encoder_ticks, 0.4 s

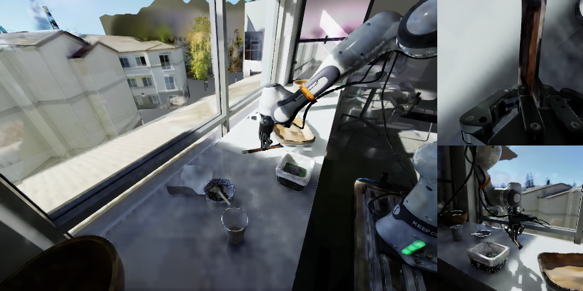R joints 127 -27 -143 -120 -26 142 -45, 563 -170 85, 3 0 -100, -71 70 -2, 14. Camera 322 564 615, 50 -66 -56, -82 -57 -6
3488,1744,419,685,1753,3665,1533,14

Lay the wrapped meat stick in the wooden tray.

3440,1789,412,718,1832,3587,1620,0
